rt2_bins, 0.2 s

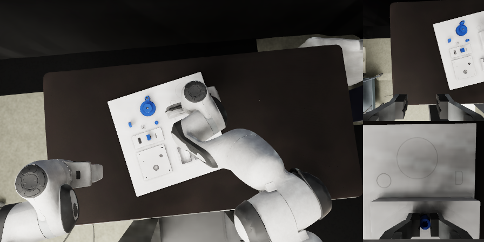R 572 -38 34, -4 0 -100, 21 -98 -1, 12. L 381 350 291, 1 2 -100, -3 -100 -2, 37. Camera 402 23 1285, 10 -1 -99, -10 -99 0

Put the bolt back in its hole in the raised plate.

0 129 128 129 128 132 128 132 128 128 128 128 128 128 136
